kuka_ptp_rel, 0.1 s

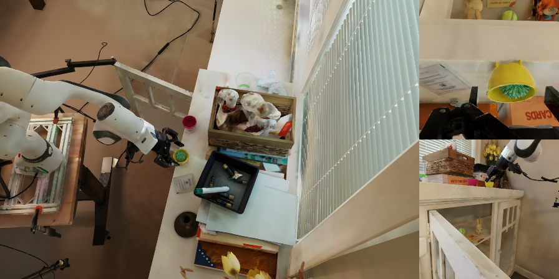R joints -5 0 -8 -126 -2 167 2, 673 -146 39, 63 -13 -77, 21 98 0, 79. Camera 759 -647 1150, 2 45 -89, 100 -4 1

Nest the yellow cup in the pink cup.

GRIP(80.1)
